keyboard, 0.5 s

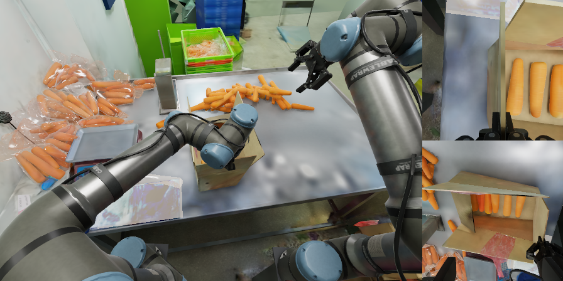R 269 375 570, -45 87 18, 12 26 -96, 88. L 43 671 444, -17 97 15, -20 -18 96, 6. Camera 935, -1 77 64, 100 1 0

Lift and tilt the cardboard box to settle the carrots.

R> x1 L> a6 r45 w29 k7 l1 x6
